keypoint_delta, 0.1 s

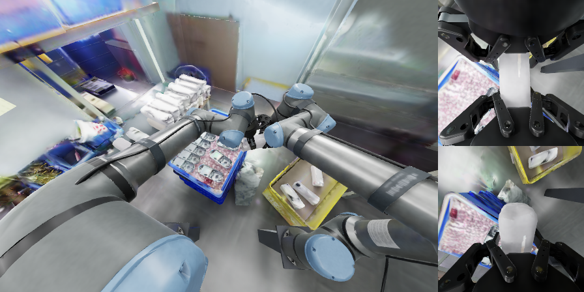R 220 577 384, -20 98 -3, 15 0 -99, 78. L 159 575 374, 29 96 4, 15 0 -99, 58. Camera 1364, -3 85 53, 100 3 0

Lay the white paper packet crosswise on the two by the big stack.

R518500502 L483498498494500538505500461
